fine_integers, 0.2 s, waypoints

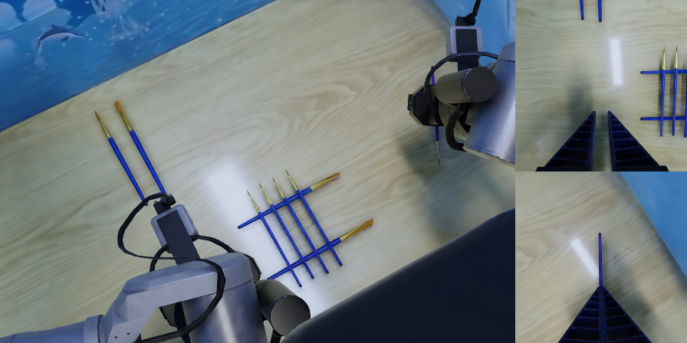R 332 -381 47, 38 -22 -90, -50 -87 -1, 4. L 269 41 76, 34 -1 -94, 0 -100 1, 18. Camera 149 30 874, 26 -14 -95, -48 -88 0
33184,-38112,4663,28544,-7682,6644,367,26888,4054,7588,30865,20,5454,1771

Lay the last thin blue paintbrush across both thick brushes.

33101,-37506,4791,28188,-8522,6567,0,26869,4067,7582,30874,32,5440,1774
